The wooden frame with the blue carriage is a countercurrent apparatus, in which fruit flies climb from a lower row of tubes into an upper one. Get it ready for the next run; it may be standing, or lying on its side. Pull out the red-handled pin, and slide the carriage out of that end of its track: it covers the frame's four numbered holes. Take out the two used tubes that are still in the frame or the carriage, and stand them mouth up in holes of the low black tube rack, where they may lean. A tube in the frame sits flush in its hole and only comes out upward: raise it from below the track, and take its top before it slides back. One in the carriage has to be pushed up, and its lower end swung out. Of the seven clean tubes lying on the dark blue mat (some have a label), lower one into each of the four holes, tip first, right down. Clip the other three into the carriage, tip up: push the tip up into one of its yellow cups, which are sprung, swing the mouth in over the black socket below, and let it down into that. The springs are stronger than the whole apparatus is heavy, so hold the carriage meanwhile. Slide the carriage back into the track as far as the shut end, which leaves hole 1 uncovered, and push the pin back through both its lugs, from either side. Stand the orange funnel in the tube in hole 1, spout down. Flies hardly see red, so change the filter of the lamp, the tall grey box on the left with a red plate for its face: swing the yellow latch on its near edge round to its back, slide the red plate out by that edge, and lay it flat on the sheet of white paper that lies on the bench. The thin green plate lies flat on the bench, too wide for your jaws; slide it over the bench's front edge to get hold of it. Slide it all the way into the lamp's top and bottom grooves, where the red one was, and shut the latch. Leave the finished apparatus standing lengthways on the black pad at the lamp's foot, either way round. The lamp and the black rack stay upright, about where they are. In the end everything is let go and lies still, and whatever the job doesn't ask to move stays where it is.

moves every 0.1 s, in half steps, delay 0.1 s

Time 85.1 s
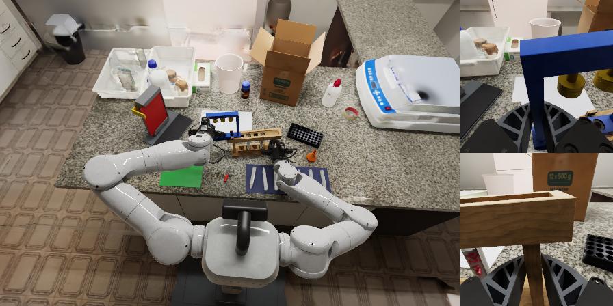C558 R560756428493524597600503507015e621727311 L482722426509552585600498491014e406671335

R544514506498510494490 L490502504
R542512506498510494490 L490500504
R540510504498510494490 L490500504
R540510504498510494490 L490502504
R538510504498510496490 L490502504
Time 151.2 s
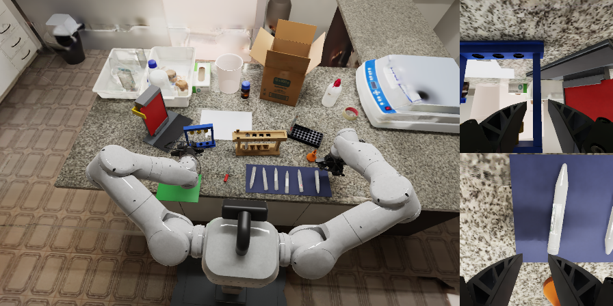C558 R619762389500600507400500507032e618663312 L452748423487542590401500485037e413663338

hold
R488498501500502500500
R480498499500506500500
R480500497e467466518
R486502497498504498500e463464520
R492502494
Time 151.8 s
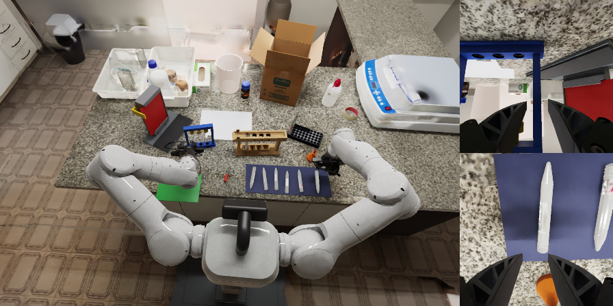C558 R615761389500600508401499510032e614659313 L452748423487542590401500485037e413663338

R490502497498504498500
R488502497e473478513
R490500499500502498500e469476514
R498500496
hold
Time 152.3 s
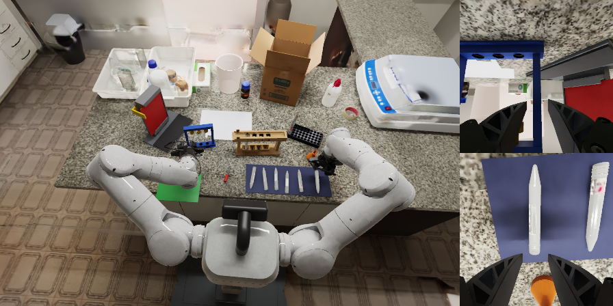C558 R612761389501600507401500513032e608654317 L452748423487542590401500485037e413663338

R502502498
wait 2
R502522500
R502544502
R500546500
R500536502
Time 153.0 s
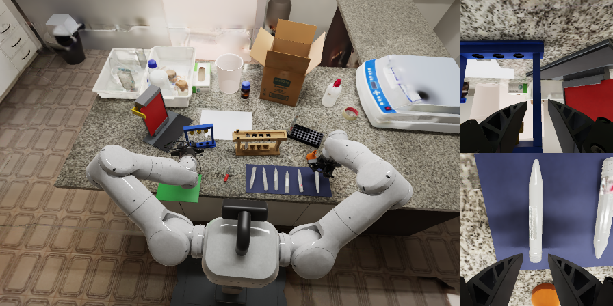C558 R613767389502600507401501513032e608655319 L452748423487542590401500485037e413663338

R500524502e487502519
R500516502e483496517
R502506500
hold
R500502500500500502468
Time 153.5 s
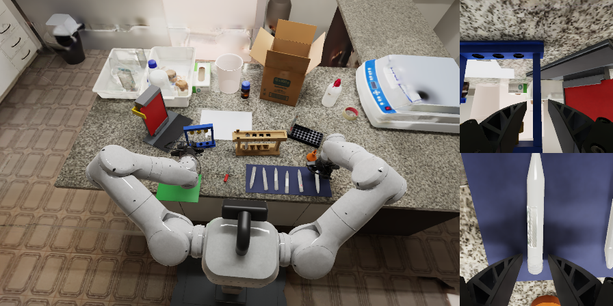C558 R613771389502600507401501513032e606657322 L452748423487542590401500485037e413663338

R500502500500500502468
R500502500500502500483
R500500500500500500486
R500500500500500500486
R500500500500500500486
